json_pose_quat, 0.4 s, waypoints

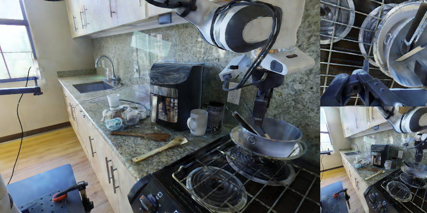R 689 -252 238, 25 5 -97, 93 25 26, 71. Camera 169 -435 443, 56 75 -34, 80 -60 -1
{"arm": {"position": [0.689, -0.252, 0.238], "rotation": [0.085, 0.603, 0.787, 0.099], "gripper": 0.071}}

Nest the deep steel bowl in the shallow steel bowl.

{"arm": {"position": [0.623, -0.238, 0.266], "rotation": [0.071, 0.604, 0.788, 0.092], "gripper": 0.089}}
